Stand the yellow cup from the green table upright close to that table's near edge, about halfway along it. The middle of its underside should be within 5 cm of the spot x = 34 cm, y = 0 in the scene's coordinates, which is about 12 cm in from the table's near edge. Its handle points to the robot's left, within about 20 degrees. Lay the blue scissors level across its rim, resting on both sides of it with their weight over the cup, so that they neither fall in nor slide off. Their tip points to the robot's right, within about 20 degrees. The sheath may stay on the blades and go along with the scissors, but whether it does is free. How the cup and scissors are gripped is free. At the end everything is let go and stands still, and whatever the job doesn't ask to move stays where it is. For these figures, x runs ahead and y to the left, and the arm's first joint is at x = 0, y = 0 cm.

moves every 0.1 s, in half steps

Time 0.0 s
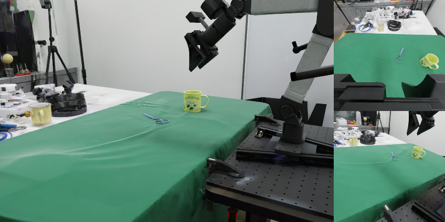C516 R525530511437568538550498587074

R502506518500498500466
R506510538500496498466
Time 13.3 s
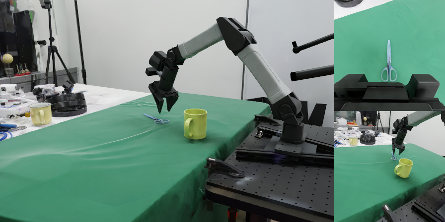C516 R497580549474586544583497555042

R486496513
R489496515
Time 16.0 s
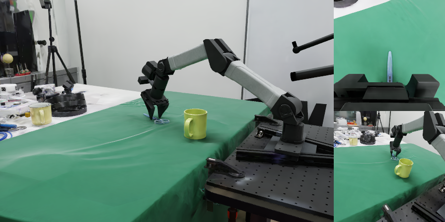C516 R487592564472586543582499557042

hold
hold
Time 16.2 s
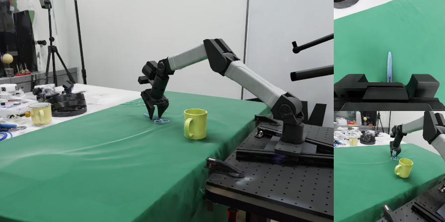C516 R487592564472586543582499557042

hold
hold
R502502498500500500460
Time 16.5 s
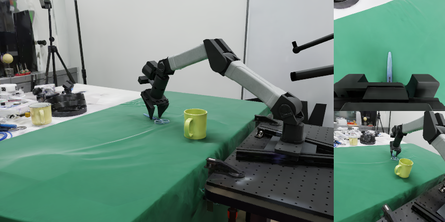C516 R487592564471586543582499557035

R502502498500500500460
R503504497500500500473
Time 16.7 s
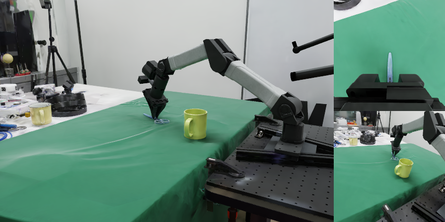C516 R486592565471585544582499557012

R505504495500500498488
R505504495500500498488
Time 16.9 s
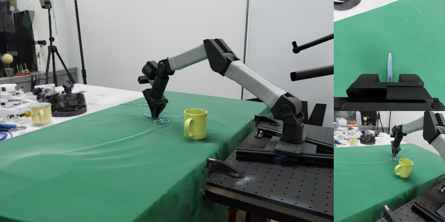C516 R486592565471585544582499557012

R507502494500500498488
R505502495
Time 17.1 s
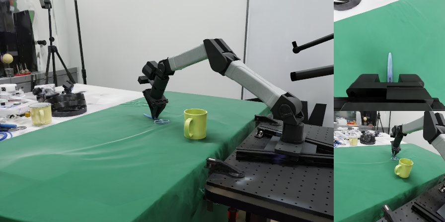C516 R486592565470585544582499557012

R505502495
R505502495
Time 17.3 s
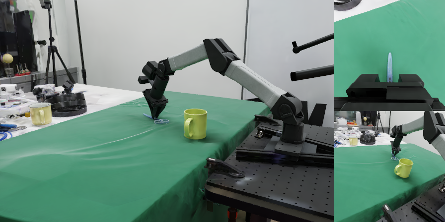C516 R486592565470585544582499557012

R505502495
R503502495
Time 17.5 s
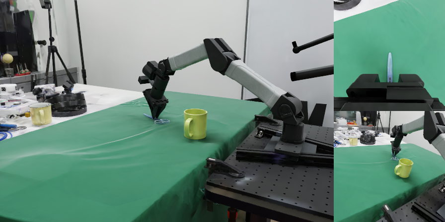C516 R487592565471585544582499557012

R502502498
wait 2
R502496498
R502490498
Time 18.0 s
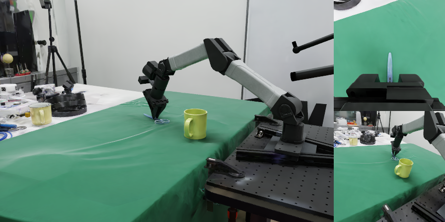C516 R487592564471585544582499557012

R503474495
R501458496500502500490
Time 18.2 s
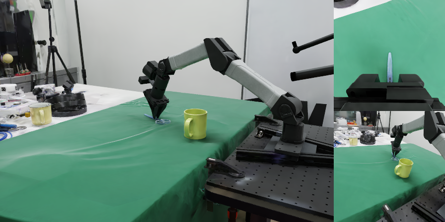C516 R488592563472586542582498557012

R502432491500508502490
R500402492505512505490
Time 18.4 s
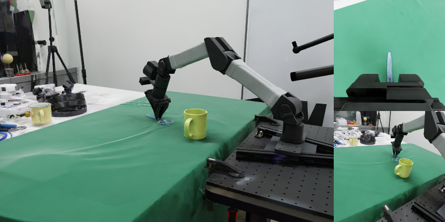C516 R492592561477589539582497557012

R509364478508528510490
R514328468516542517490
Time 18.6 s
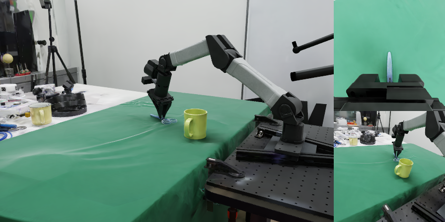C516 R496588557483591538585494552012

R522304448521554520490
R527302437523562520490
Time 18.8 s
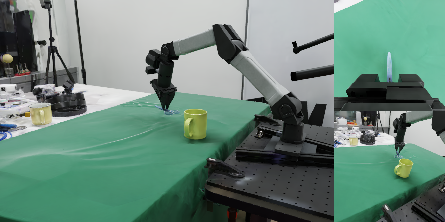C516 R499578553486591540589493545012

R542334421520574518490
R555370414520584518490
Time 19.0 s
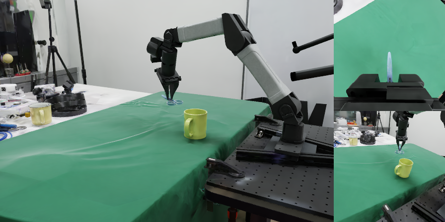C516 R505564543495589545596491528012

R567414404520592516490
R569438401522598518490
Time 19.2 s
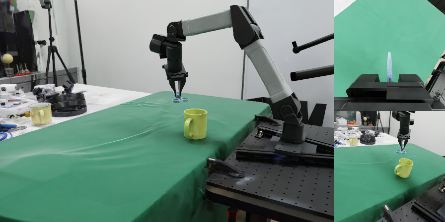C516 R511560535505589545598488513012

R563458405523596520490
R555470413526596525490
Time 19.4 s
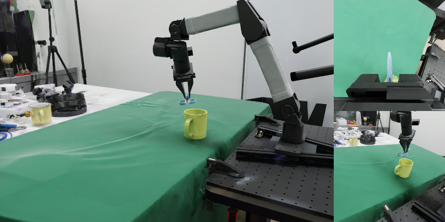C516 R520559524519588545598483492012

R535484435526582527490
R521494453526570527490
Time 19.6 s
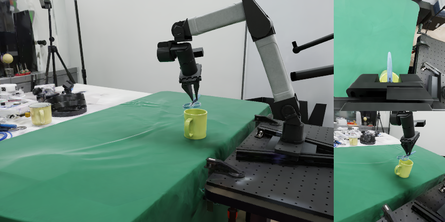C516 R527560515529585543593484468012

R503494477524552526490
R496490489519538522490
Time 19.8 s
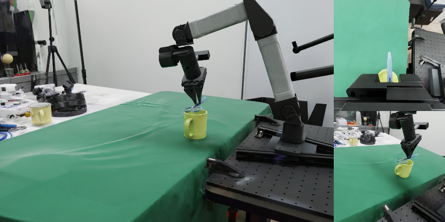C516 R530563512533584542589486457012

R484480501517524523490
R481472508515514521490
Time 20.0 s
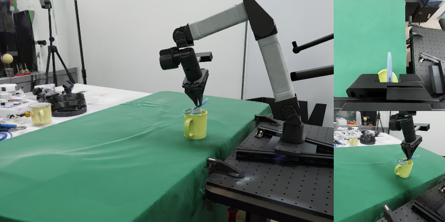C516 R530563511535584542587488453012

R477468509514508519490
R477468509512504518490
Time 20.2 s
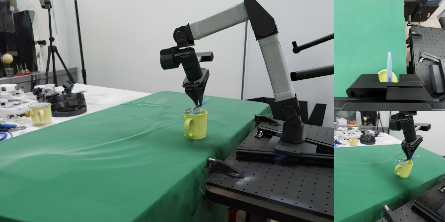C516 R530563511535584542586489451012

R477470509512504516490
R477470509512504516490
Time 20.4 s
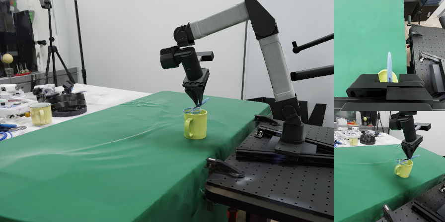C516 R530562511534584543586491450012

R481474508511502512490
R484480510508502510490
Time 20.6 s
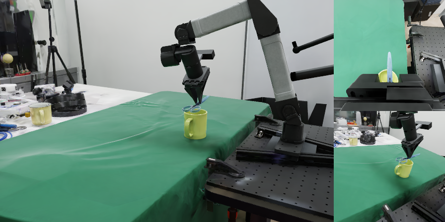C516 R530561511532584544586494450012

R485486507504500507490
R487490507503500505490
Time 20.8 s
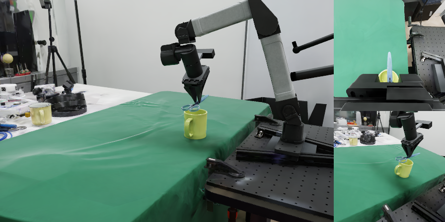C516 R529560512531584545586495449012

R491494504
R497498503
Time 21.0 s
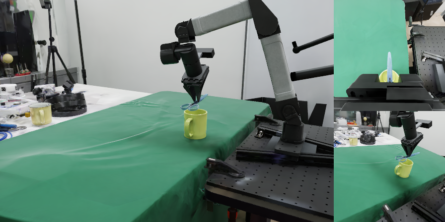C516 R528560512530584546586497449012

hold
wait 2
R499514504
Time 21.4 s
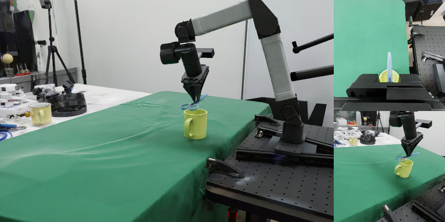C516 R528560512530584546586498449012

R500528508
R508542507
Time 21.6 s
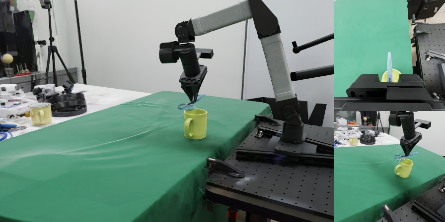C516 R525560513526584548586502449012

R521556502496500491490
R528552496493498487490
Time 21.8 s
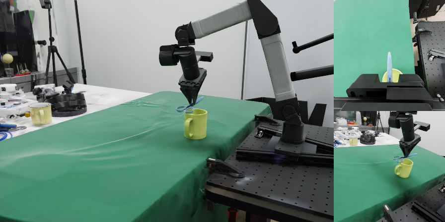C516 R525563514525584548586503449012

R525544495493498487490
R525536495493498487490
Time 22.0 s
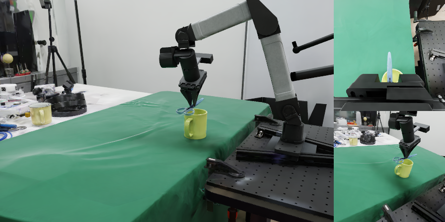C516 R525564514525584548586503449012

R526532496493500487490
R526530496493500487490
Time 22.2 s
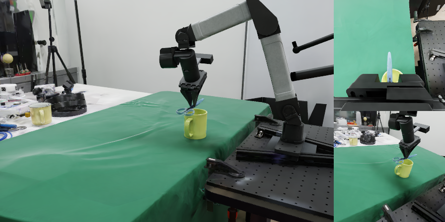C516 R525565513525584548586503449012

R524528497493500487490
R524528497493500487490
R523528495493500487490
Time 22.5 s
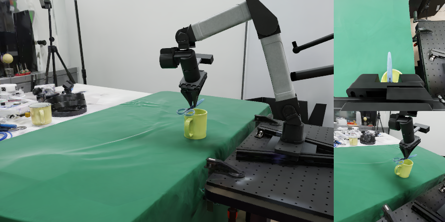C516 R526565514526584547586502449012

R522526495494498489490
R515522495496498491490
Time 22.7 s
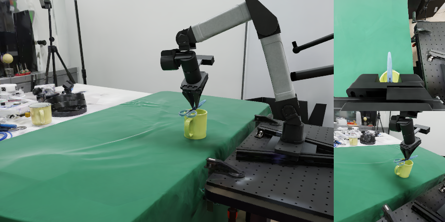C516 R527566513527584547586500449012

R507516496497498495490
R502510498
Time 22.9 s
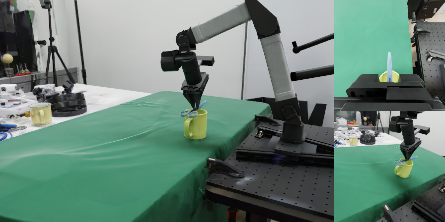C516 R528567513528584547586499450012

R502510498
R502508498
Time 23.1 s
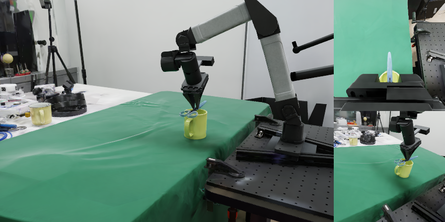C516 R528567513528584547587499450012

R502508498
R502506498
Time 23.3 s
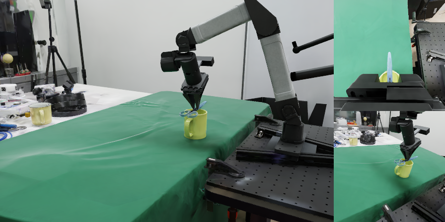C516 R528567513529584546587498450012

R502506498
R502504498
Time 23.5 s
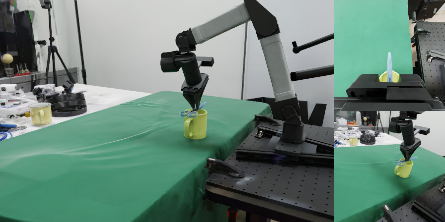C516 R528567513529584546587498450012

hold
hold
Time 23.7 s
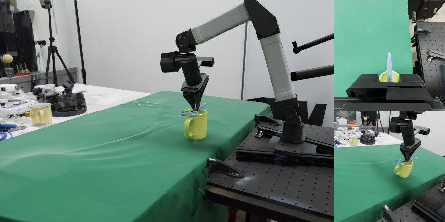C516 R528568513529584546587498450012

hold
R500500500500500498534
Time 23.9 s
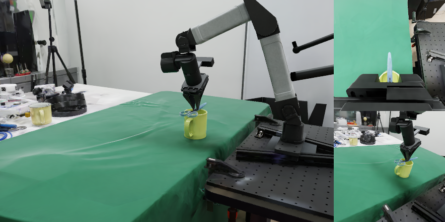C516 R528568513529584546587498450014

R500500500500500498534
R500500500500500500530
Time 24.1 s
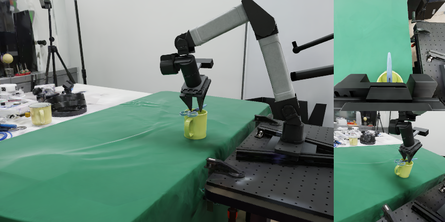C516 R528569513530584546587496450043

R496490501501500504508
R496486501
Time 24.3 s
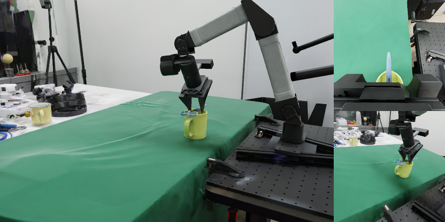C516 R528570513531584545586495450047

R496486501
R495486503
R495486503
R495482503
R495478503
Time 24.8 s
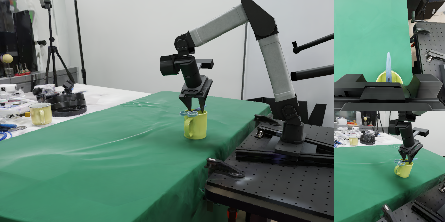C516 R528570513531584545587495450046

R495468503
R493456504
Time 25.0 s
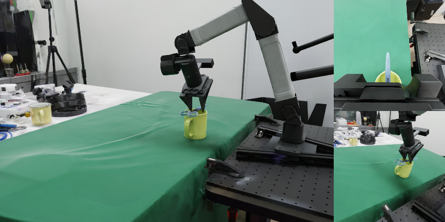C516 R529568512532584545586494450046

R483438497504496507500
R476426493504494509500
